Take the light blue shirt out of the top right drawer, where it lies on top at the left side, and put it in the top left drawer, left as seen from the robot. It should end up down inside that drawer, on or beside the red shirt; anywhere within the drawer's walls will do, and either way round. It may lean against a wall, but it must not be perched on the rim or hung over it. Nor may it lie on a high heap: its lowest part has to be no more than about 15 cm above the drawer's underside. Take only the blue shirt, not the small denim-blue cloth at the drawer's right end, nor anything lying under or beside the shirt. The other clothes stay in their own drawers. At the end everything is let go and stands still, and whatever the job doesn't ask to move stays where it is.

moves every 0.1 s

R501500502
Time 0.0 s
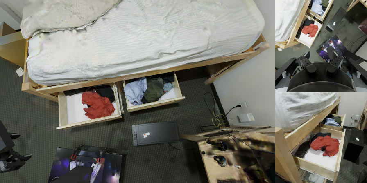C574 R399634228499600499567500426085

R506500510501499500500
R512501521501497500500
R519502533502496500500
R525504543503495500500
R532507553504494500500
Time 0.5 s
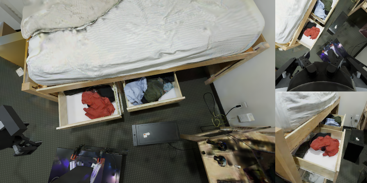C574 R407634242499600502571502429085

R539512562504492500500
R545518570504491500500
R550526576505490499500
R554534580506490499500
R558544582506489499500
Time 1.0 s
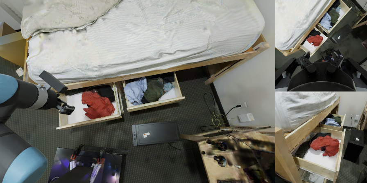C574 R428645276499599510581506441085

R561554583506488499500
R563566582506488498500
R564577580507488497500
R563587575507487497500
R560596568507487496500
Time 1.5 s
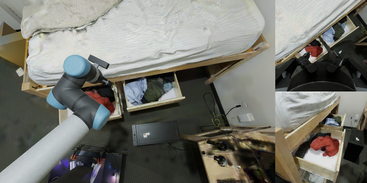C574 R457677313501598521591508460085

R557605560506487496500
R552612550506487495500
R546618541506487495500
R539620531506487495500
R533621522506488495500
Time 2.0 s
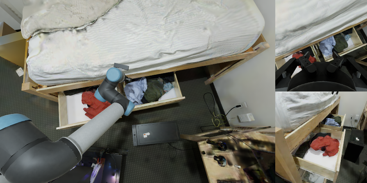C574 R478729334503595532598504480085

R526618512505488495500
R519614504505489495500
R512608497504490495500
R507601491504491495500
R502590487504492495500
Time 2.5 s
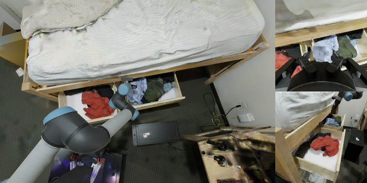C574 R485777336505591540600496496085

R499579485503493496500
R496567485502494497500
R495555486502495497500
R496540488502496498500
R497525491
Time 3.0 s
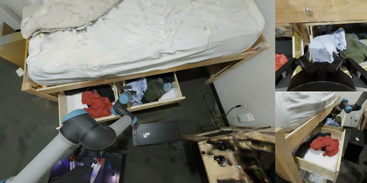C574 R484802330506589545599491505085

R499512495
R499505497
R499503498
R499503497
R499503497
R499503497
R499502498
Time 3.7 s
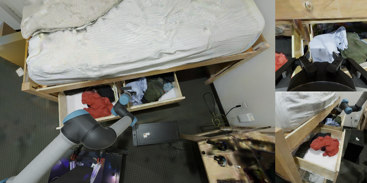C574 R484804330506589545599491505085

R499502499
hold
hold
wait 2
R501503502499500500478
R501507503498499501478
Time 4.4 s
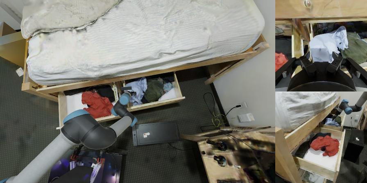C574 R484805330506589544599491505075

R502510505497498501480
R501510505497498502500
R502509506497498502500
R501509506498499502500
R501509506498498501500
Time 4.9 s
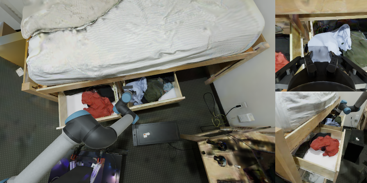C574 R485809332502591541600494508063

R501509506498499501500
R501508505498498501500
R500508505498499501494
R499509505499499501494
R500509506499500500495
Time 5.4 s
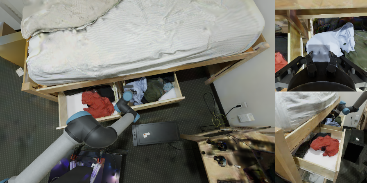C574 R486813334500592538599496510057

R500510506
R500510506
R500510506499499501500
R500510505
R500509505
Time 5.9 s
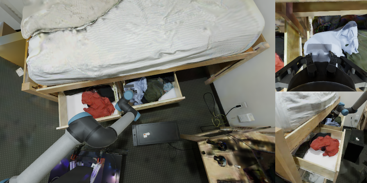C574 R486818336499593537599497510057

R499510505
R499508505
R499508505
R499507504
R499508504
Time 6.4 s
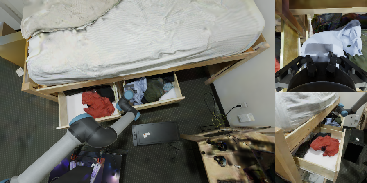C574 R486822338499593537599497510057

R499507504
R499506504
R499505503
R499505503
R499504503
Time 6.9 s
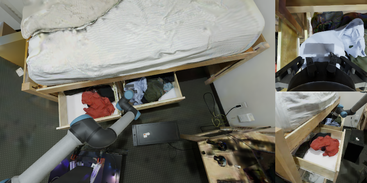C574 R486825339499593537599497510057

R499504503
R499503502
R499503502
R499503502
R499503502
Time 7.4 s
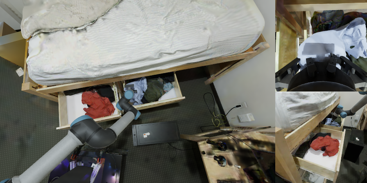C574 R486826339499593537599497510057

R499503502
R498502502
R499502502
R499502502
R499502502
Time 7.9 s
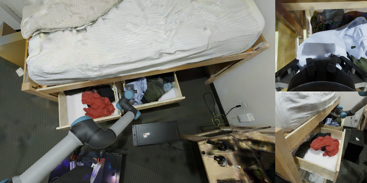C574 R486827340499593537599497510057

R499502502
R499502502
R499503502
R499502502
R499501502
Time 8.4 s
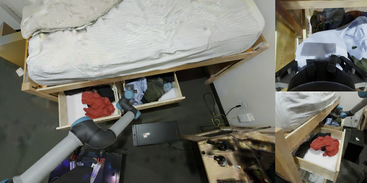C574 R486828340499593537599497510057

hold
hold
hold
R499500501499500500460
R499500500499500500460
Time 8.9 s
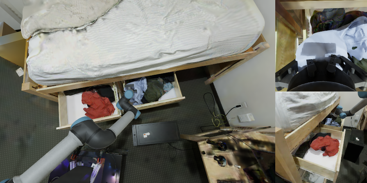C574 R486828340499593537599497510047

R500500500500500500460
R500499500500500500460
R501497502500500500475
R501499501500500500487
R501498501501500500489
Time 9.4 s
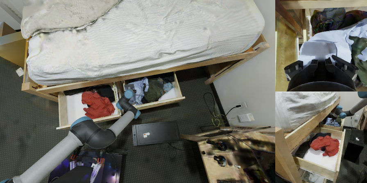C574 R486829341499593537599497510010

R501499500500500500490
R501500500500500500490
R502499501
hold
hold
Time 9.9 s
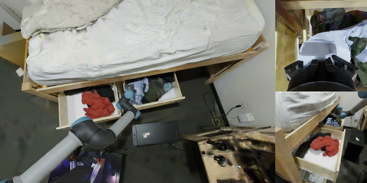C574 R486829341499593537599497510009

hold
hold
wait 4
R500491498
R501483497
R502473496
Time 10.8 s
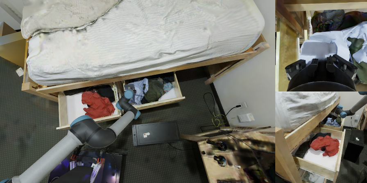C574 R486825339499593537599497510006

R503470496501500500494
R502465493501500500495
R503463492501500500495
R500500500500500500495
R500500500
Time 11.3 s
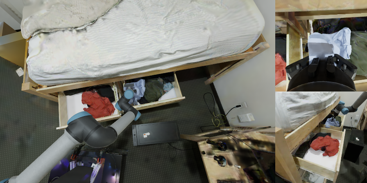C574 R486816337499593537599497510005

R499505500
R499489497
R501498502
hold
hold
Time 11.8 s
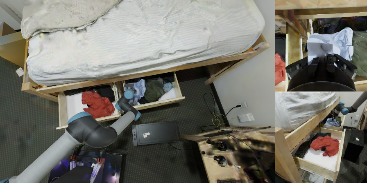C574 R486815337499593537599497510005

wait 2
R500494498
R500488495
R501481493500499500495
R502479493
R503476492501498499495
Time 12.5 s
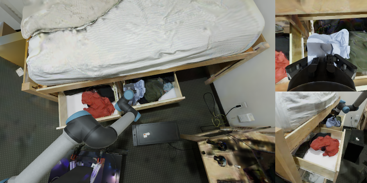C574 R486810334498593537599498511005

R503474491
R503471490501498499495
R503469490
R504466489500498500495
R504465488500498500495
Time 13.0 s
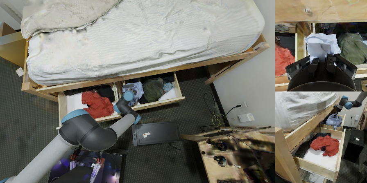C574 R487797329498593537599497514005

R504462487500497500495
R503460486
R500457485501497499495
R496457484
R489456484
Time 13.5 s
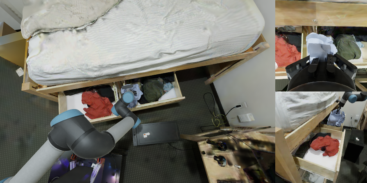C574 R486780321496593537598497518005

R484456484501499500495
R476458485
R471461486
R466466488
R466469490
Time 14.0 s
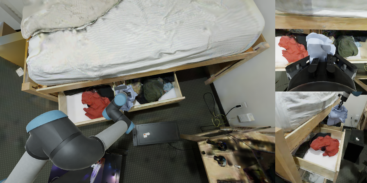C574 R473763314496593537598497519005

R466472491
R468473491
R470475491
R471476492
R482485495
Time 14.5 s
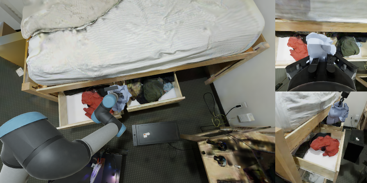C574 R459752310496593537598497519005

R493492499
R501498501
hold
hold
hold
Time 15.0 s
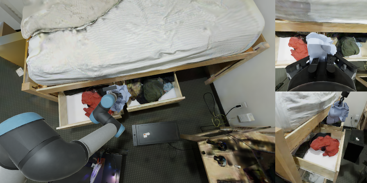C574 R458751310496593538598497519005

hold
hold
hold
hold
hold
R491502502
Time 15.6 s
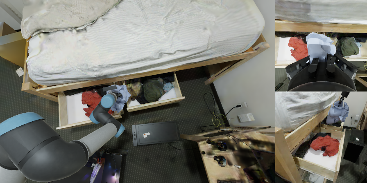C574 R458751310496593538598496519005

R467507508499500500495
R432515513498500500495
R397523513497499500495
R370529507
R353531497498500500495
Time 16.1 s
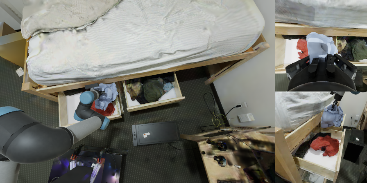C574 R419758315497593536598496520005

R403522493
R402522483
R390523473
R403521475
R414518469
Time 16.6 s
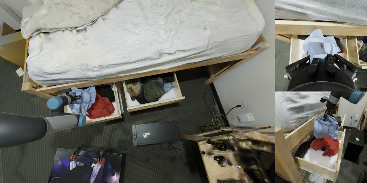C574 R373765307497593536598496519005

R414518461500500500495
R397520449501500501495
R424515456
R454511469
R480507484
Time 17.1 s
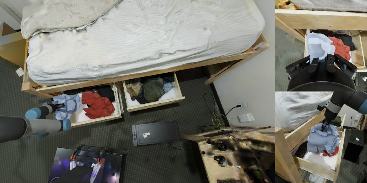C574 R340770291496593538598497519005

R496506493
R500505496
R500505496
R500504496
R500504496
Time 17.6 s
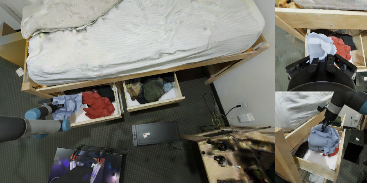C574 R340771290496593537598497519005

R500503497
R500503498
R500502499
hold
hold
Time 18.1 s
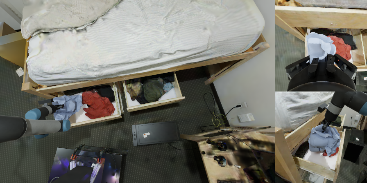C574 R340772290496593537598497519005

hold
R499507502
R496525506
R492551511
R488573513
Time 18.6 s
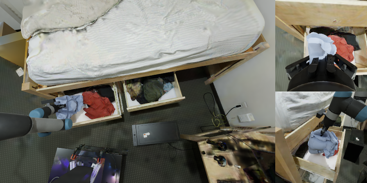C574 R338783292496593536598497519005

R487588509
R487592502
R489588495
R492572491
R495547492
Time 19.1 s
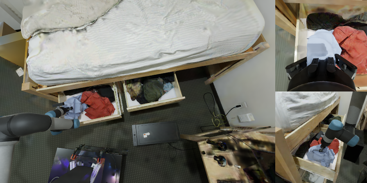C574 R333821292496593536598497519005

R498520496
R499504499
hold
hold
hold
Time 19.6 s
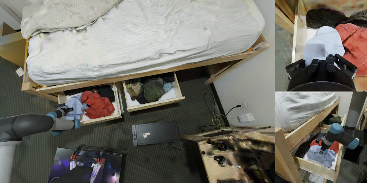C574 R332824291496593537598497519005

hold
R500506500
R499512500
R498517500
R498517500
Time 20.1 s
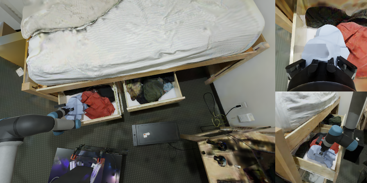C574 R332828292496593537598497519005

R498517500501500500495
R498517500
R498515499
R498515499
R498516499
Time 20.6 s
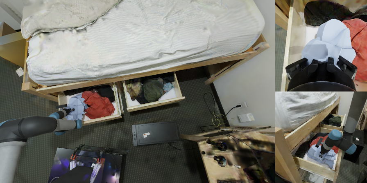C574 R331835292496592538598496519005

R498518499
R498515499
R499510498499500500540
R501505497499500500540
R501503497499500500540
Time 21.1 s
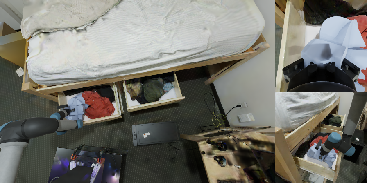C574 R330838292496592538598497519023

R501502498499500500529
R501502498499500500517
R501502498499500500505
hold
hold
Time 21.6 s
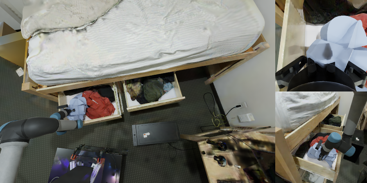C574 R330839292496593537598497519046

hold
hold
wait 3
R500486498
R500473496
R500456495501500500505
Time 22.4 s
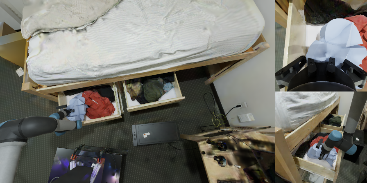C574 R331834290496593537598497519046

R500450496501500500505
R500441495501500500514
R499437493501500500509
R499434491502500500517
R499434490502500500509
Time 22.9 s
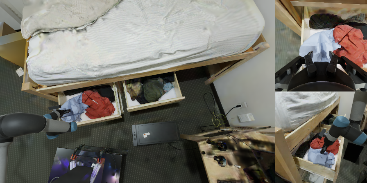C574 R332809285496593537598496519065

R499435490501500500517
R499435491501500500509
R499441492501500500514
R499447492501500500507
R499467496501500501506
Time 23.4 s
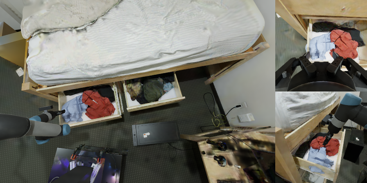C574 R332784279496593536598496519084

R498484500
R498496503
R498497502
R499497502
R499497502
R499497502
R499498501
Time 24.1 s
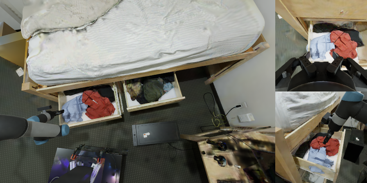C574 R332782279496593537598497519084

hold
hold
hold
hold
hold
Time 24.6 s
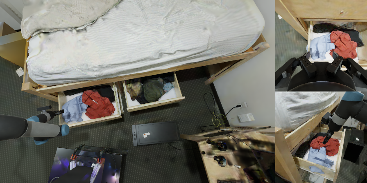C574 R332782279496593537598497519084

hold
hold
hold
hold
hold
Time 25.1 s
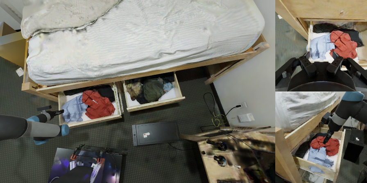C574 R332781279496593537598497519084

hold
hold
hold
